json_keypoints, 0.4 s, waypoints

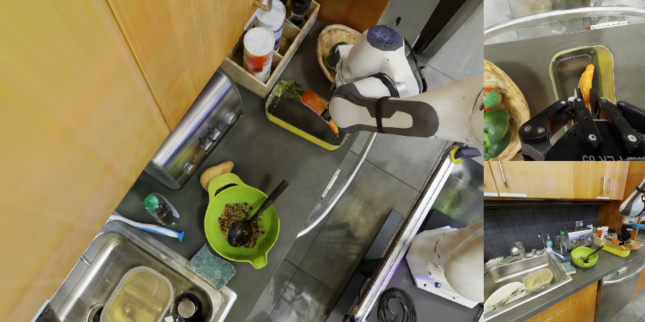R 421 -156 94, 5 14 -99, 17 98 14, 17. Camera 407 307 1194, 13 -21 -97, -85 -53 0
{"arm": {"points": [415.5, -172.4, 213.0, 417.9, -174.2, 91.6, 424.1, -137.6, 96.9]}}

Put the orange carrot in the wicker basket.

{"arm": {"points": [386.5, -273.7, 286.6, 395.3, -283.4, 166.9, 408.0, -267.7, 168.3]}}
